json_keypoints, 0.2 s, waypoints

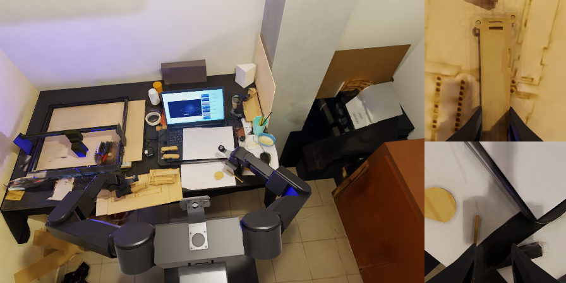R 461 -182 81, 22 11 -97, 74 -66 9, 34. L 384 385 22, 7 -25 -96, -96 -28 0, 25. Camera -161 -49 1335, 52 -3 -85, -9 -100 -3
{"right": {"points": [433.8, -195.9, 196.8, 440.9, -164.3, 78.1, 480.7, -199.9, 83.2]}, "left": {"points": [374.6, 415.5, 138.2, 362.1, 378.6, 22.5, 404.9, 391.1, 22.5]}}

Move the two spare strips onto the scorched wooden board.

{"right": {"points": [435.6, -180.5, 183.7, 433.7, -151.6, 64.2, 475.3, -185.3, 67.4]}, "left": {"points": [376.3, 418.3, 135.7, 376.2, 385.0, 20.0, 395.7, 390.8, 20.1]}}
